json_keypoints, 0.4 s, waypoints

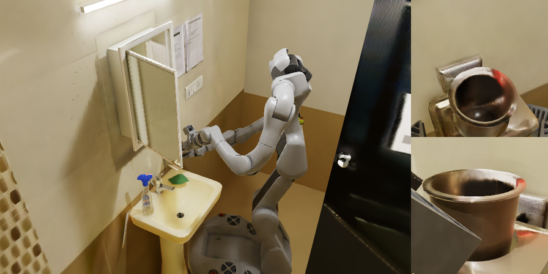R 548 -148 145, 92 28 -26, 30 -96 1, 58. L 516 -119 221, 52 -53 -67, -72 -70 0, 103. Camera 142 1563 1474, 11 -82 -56, -99 -14 0
{"right": {"points": [437.4, -182.4, 176.8, 536.5, -111.3, 144.8, 559.5, -185.5, 145.4]}, "left": {"points": [453.6, -55.3, 300.9, 471.5, -162.1, 220.4, 560.2, -76.3, 220.9]}}

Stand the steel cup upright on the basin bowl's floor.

{"right": {"points": [437.3, -181.9, 175.6, 542.4, -129.6, 144.5, 553.6, -165.5, 144.6]}, "left": {"points": [480.1, -82.9, 288.0, 501.9, -188.1, 209.2, 585.3, -107.5, 210.1]}}
